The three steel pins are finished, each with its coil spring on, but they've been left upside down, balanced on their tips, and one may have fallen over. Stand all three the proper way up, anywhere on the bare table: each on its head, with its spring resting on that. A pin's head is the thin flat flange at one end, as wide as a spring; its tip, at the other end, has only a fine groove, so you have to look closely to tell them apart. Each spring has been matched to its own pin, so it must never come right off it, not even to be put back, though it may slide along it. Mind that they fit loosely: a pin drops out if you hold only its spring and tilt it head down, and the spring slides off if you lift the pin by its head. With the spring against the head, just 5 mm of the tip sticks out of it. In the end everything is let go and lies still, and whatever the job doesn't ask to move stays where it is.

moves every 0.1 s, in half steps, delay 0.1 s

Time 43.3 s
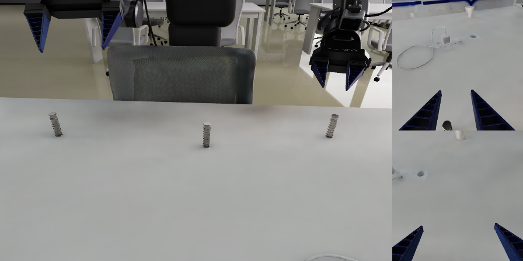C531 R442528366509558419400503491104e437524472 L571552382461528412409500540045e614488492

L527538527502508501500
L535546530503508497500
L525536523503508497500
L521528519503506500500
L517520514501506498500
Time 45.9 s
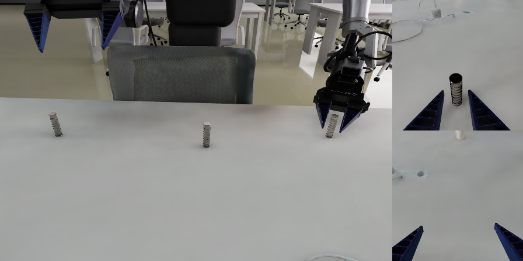C531 R442528366509558419400503491104e437524472 L577579383451531418414499551030e611497475

L500502500500500500484
L498500499500500500493
L497500500500500500493
L497500500500500500493
L500492500504500498490
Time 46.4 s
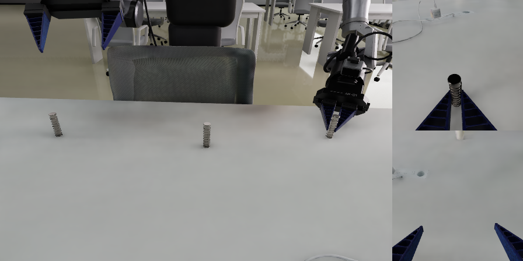C531 R442528366509558419400503491104e437524472 L576579383451531418414499551016e612497475

L500484500508500496490
L500476500516500490490
L497476503523500485490
L494480501512502492490
L493490499
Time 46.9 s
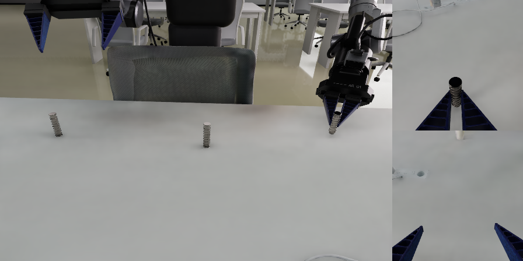C531 R442528366509558419400503491104e437524472 L577575383454544423414500551016e617488476

L499500502
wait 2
L502502507515500491490
L506504515528500484490
L502498517529500483490
L502502520531500481490
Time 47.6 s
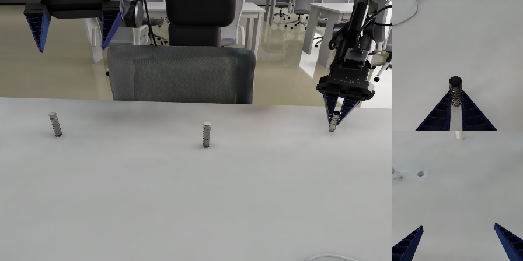C531 R442528366509558419400503491104e437524472 L578576386459559430414500551016e620481473

L502500520531502481490
L504500521531502481490
L506502525532500482490
L506504528532500482490
L507504526529504480490
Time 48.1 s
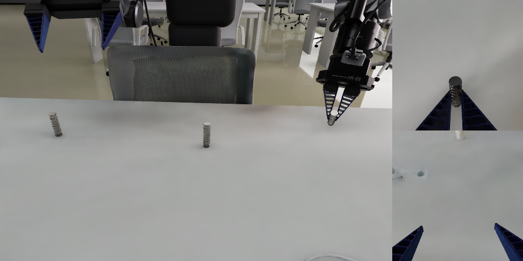C531 R442528366509558419400503491104e437524472 L581577392472583452413499550016e622470464

L509504528529504480490
L508504525531502481490
L507504523531500481490
L506506518531500481490
L507510516531502481490
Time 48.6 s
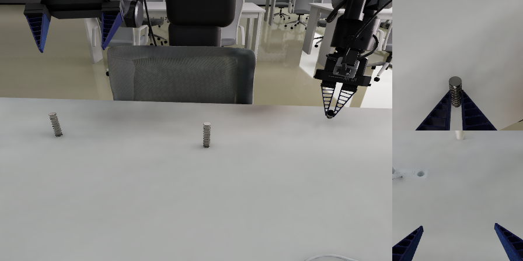C531 R442528366509558419400503491104e437524472 L583578400487596477414500551016e621469455

L507512508531502481490
L505514507531500481490
L503512503529500480490
L505512504531500481490
L504508501531500481490
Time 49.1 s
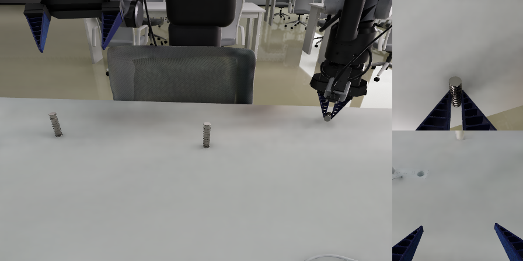C531 R442528366509558419400503491104e437524472 L585582404505600506414501551016e612479442

L506506502532500480490
L501504498517500488522
L503502497503500497522
L503498500487500507515
L501496498473500517500
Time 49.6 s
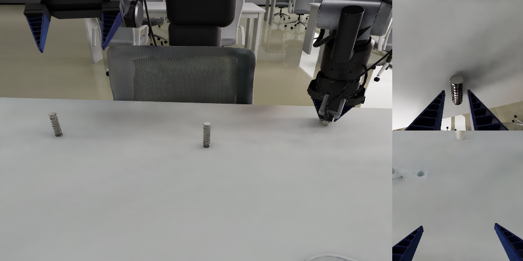C531 R442528366509558419400503491104e437524472 L585583404515596523414501552035e602485433

L499498502468500520500
L496500502468500520500
L496500505470500522500
L496500505469500519500
L498500506469500519500
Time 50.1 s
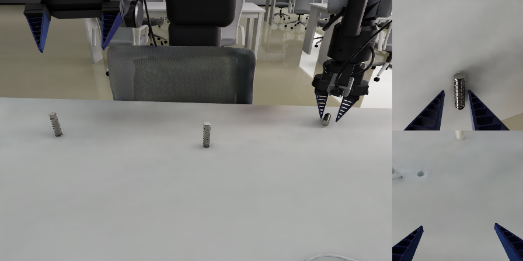C531 R442528366509558419400503491104e437524472 L585582403497600494414501551036e616476448

L495500506470500522500
L501500506469500519500
L498500506469500519500
L498502506471500520500
L499502507471500520500
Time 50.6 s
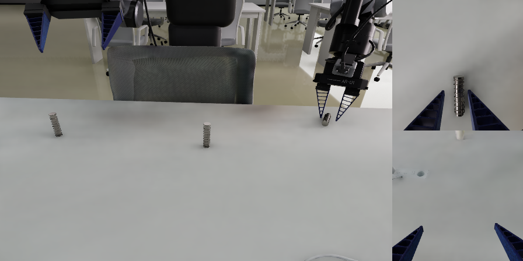C531 R442528366509558419400503491104e437524472 L584582402479591464414501552036e622470463

L505502507471498520500
L505504507471498520500
L506504502469498519500
L507504503469496519500
L507506503469498519500
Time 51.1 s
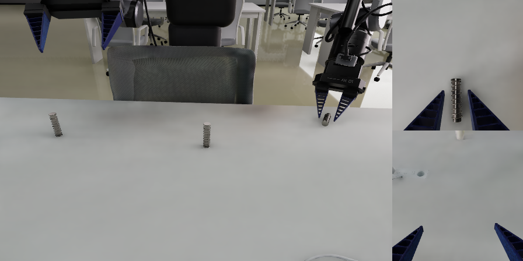C531 R442528366509558419400503491104e437524472 L583582402463571440415499552036e621476478

L507506503469498519500
L507508503469498519500
L508510506471500517500
L509508502469500516500
L507506501468498518500
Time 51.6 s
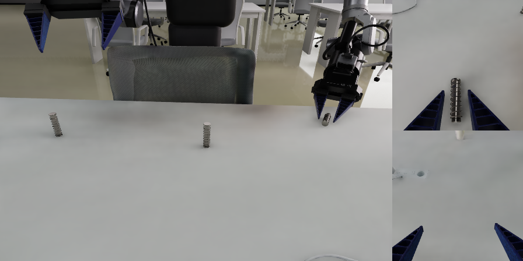C531 R442528366509558419400503491104e437524472 L583582402453545424414498552036e616489485

L506508502482498509500
L507508501
hold
hold
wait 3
L500500500500500500472
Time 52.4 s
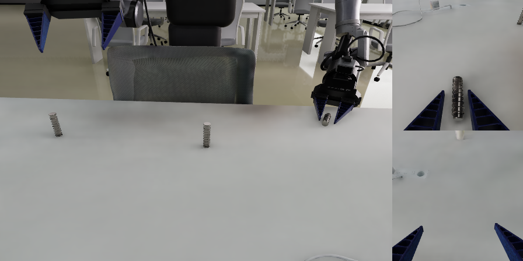C531 R442528366509558419400503491104e437524472 L584583402451531418414499551036e610498485

L500500500500500500472
L500500500500500500485
L500500500500500500493
L500500500500500500493
L500500500500500500493
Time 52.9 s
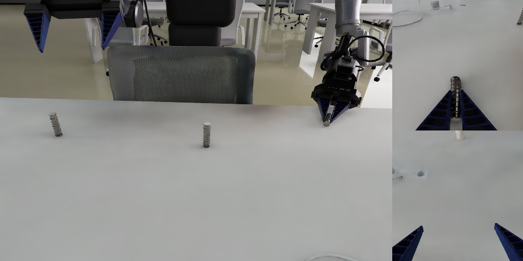C531 R442528366509558419400503491104e437524472 L584583402451531418414499551015e611497485

L498496499515500491490
L497492495527500483490
L491490495531502481490
L484488495532502482490
L485488493532502482490
L485488493532502482490
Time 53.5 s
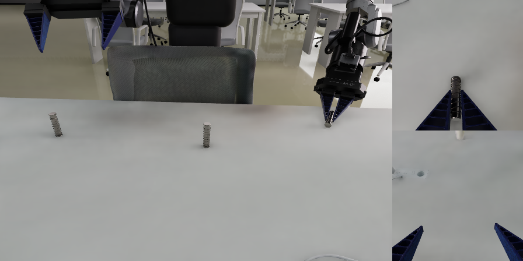C531 R442528366509558419400503491104e437524472 L584582400458558430414500551016e619483483

L485488490531500481490
L483488489531502481490
L483488492532502482490
L488490490531502481490
L486492492531502481490
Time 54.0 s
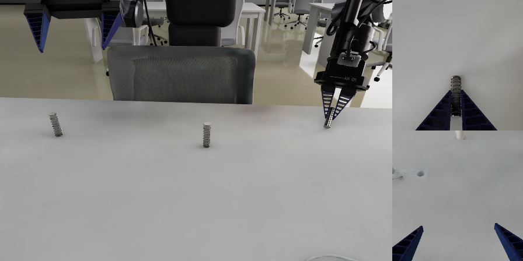C531 R442528366509558419400503491104e437524472 L582580398470581449414500550016e623471470

L488492490531504481490
L489492488531504481490
L490494490532502480490
L493496489532502480490
L492496488531502481490
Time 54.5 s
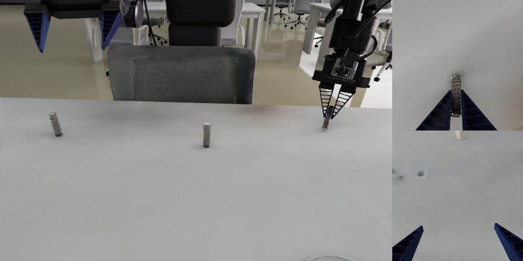C531 R442528366509558419400503491104e437524472 L580578396488597479414500551016e618472451

L494498488531500481490
L493500489532502480490
L493502489532502480490
L495504491531500481490
L498504490532500480490
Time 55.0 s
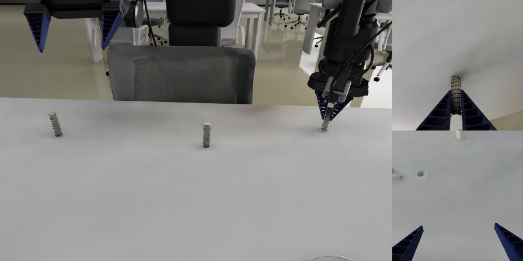C531 R442528366509558419400503491104e437524472 L579578394506599509414501551015e605481434

L498504493534500481490
L499502494519500489490
L504500498505500497490
L502500504
hold
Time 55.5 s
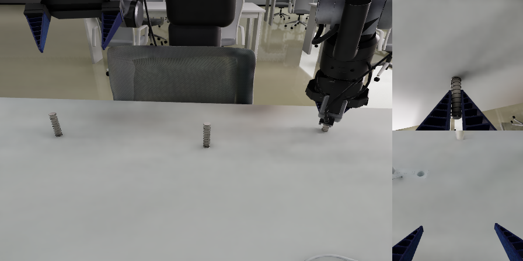C531 R442528366509558419400503491104e437524472 L578579392516595525414501551015e592486423

hold
hold
hold
hold
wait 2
R482518513494508501460 L500500500500500500522
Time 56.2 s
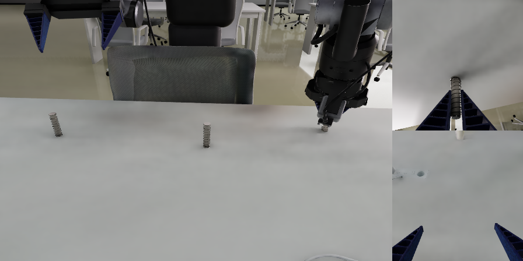C531 R442528366509558419400503491104e437524472 L578579393516595526414501552016e592486423

R465536528489518501460 L500500500500500500522
R460550540492514501460e483492604 L500482500500500500515
R461548538493508499474e456482598 L500466500
R459550539494506501487 L501460496
R461552538494502501500 L500452497
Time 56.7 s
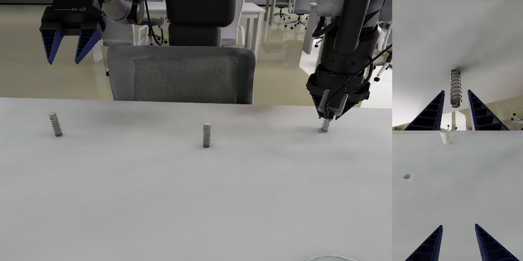C531 R433536372501551414400502500048e435523491 L578575393517595526415501552036e593484423

R457552540493500502500e454464579 L500444497
R452552541493502502500e445458571 L498442496
R460556540494496501500 L498450499e515458494
R459554539494494501500 L500458497e512456492
R455554540494494501500 L502462494
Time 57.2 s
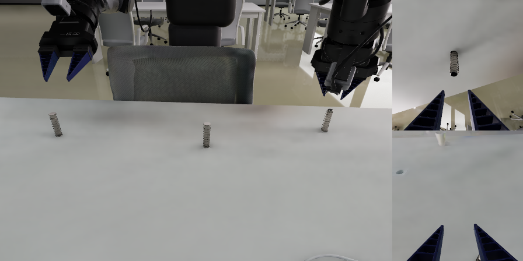C531 R422549381501543410400502499045e423512510 L578561393516595526415500552036e597476423

R457554540494490501500 L500480497
R460552537494488501500 L500494500
R465546534496490502500
R473538527499492502500 Le501482496
R481530521497490500500 Le499480494
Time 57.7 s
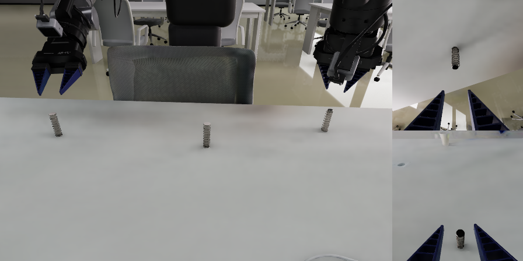C531 R412559390509536407400501490045e405499513 L578557393516595526415500552036e598473423

R485522516497488500500 L504500495
R487520516497490500500
R490516512497492500500
R492516509500494500500
R492512507500494500500
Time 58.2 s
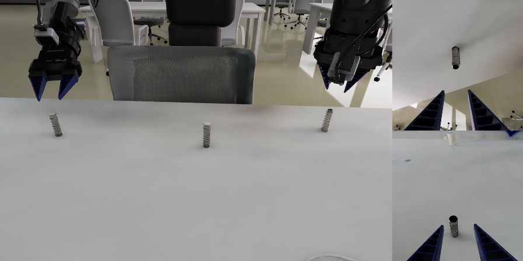C531 R409564393517533407402501483045e395492508 L578557393517595526415501552036e598471422

R492510507497494500500 Le499480494
R492510507497494500500 Le499480494
R494512508 L504498498
R496508505500496500500
R499504502
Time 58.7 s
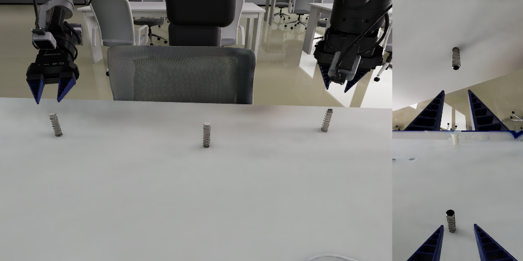C531 R407566395521532408402501478045e391490504 L578557392516595525415501552036e598469421

hold
hold
hold
hold
hold
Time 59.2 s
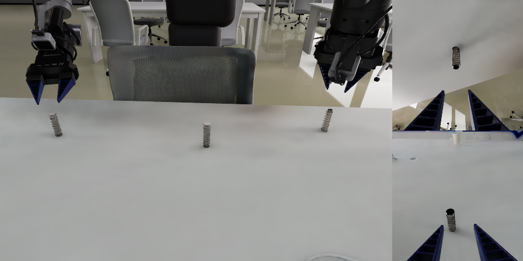C531 R407566395522532408403501477045e390490503 L578557393517595526415501552036e598468421

R509522495500500500492
R518544491500500500492
R524552480500500500495
R521548471
R517536473
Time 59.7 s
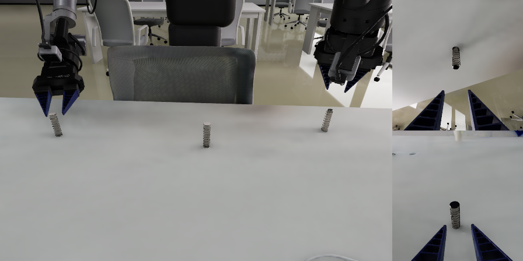C531 R410575392522532408403501477037e394496499 L578557393517595526415501552036e598468421

R511520473
R507510472
R507504472
R504504485
R503502497500500500471
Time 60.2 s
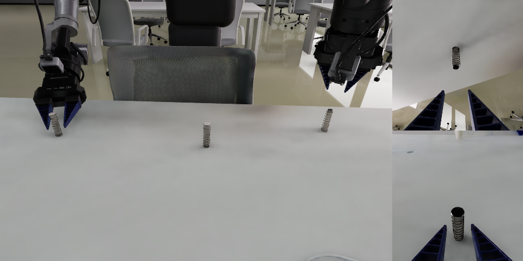C531 R413579385522531408403501477037e396502493 L578557393516595526415501552036e598468421

R502502501500500500471
R502502501500500500485
R500502500500502500493
R500500500500502500493
R500500500500500500493
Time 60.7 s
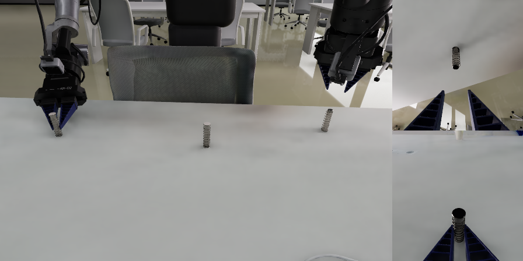C531 R413579385522531408403500477015e396502493 L578557393516595526415501552036e598468421

R500492500504500501490
R500484500509500502490
R500476500519500505490
R500472500528500507490
R504474495513500503490
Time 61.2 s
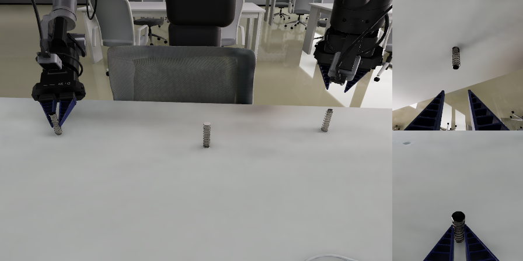C531 R412577386521543412403500477015e394499496 L578557393516595526415501552036e598468421

R503484493
R500498500
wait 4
R498502506515500504490
R496504512532500508490
R496496512535500508490
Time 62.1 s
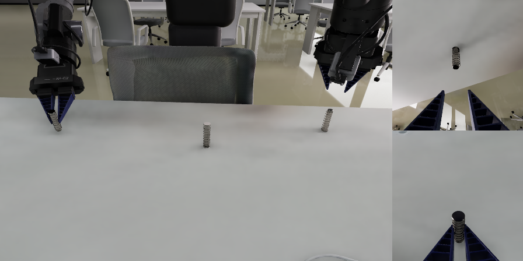C531 R412576386519551416403500478015e393496497 L578557393516595526415501552036e598468421

R496496512534498509490
R494500513534498509490
R495500516534500509490
R494502521535500508490
R494502521535498508490
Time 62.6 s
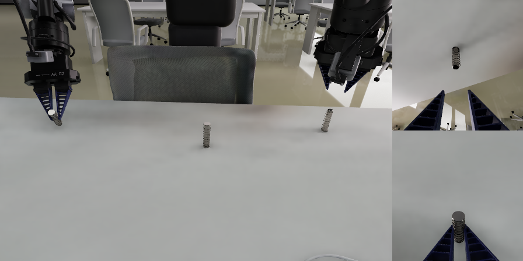C531 R410577392513580441402500478015e387490489 L578557393516595526415501552036e598468421

R490504522535498510490
R491504524535498510490
R491506521535500508490
R489506520535500508490
R489510517535500510490
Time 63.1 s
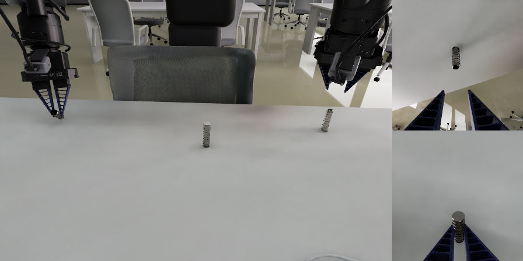C531 R408579399507596471403500478015e384488474 L578557393516595526415501552036e598468421

R494512513535500510490
R497512510537500509490
R495512506537500509490
R496512505537500509490
R496512505537500509490
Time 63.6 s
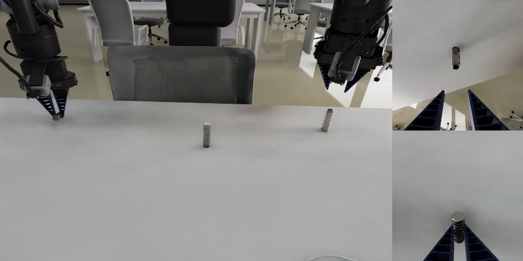C531 R406582403499600505403500477015e391492455 L578557393516595526415501552036e598468421

R497508503537500509490
R496506505537502509490
R496504502521502506522
R494500501506502505522
R496496502486500499515
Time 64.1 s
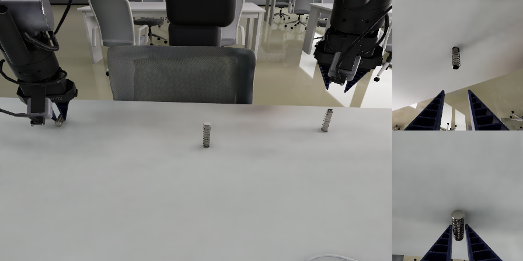C531 R406584404493595530403500477027e402494440 L578557393516595526415501552036e598468421

R500494497468500492500e430478567
R499496502465498490500e427474580
R503500503465496492500
R505502504463498491500
R503498503463498491500
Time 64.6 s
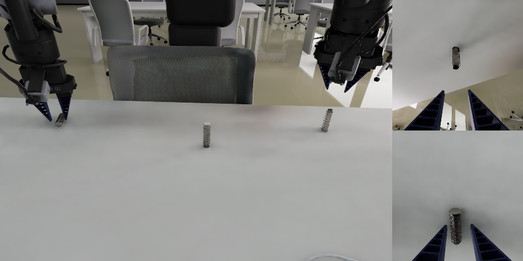C531 R406583402499600502403500478035e390490456 L578557393516595526415501552036e598468421

R502498504465500492500
R503498503466500491500
R502500504465500490500
R499500504463500491500
R499500507465500492500
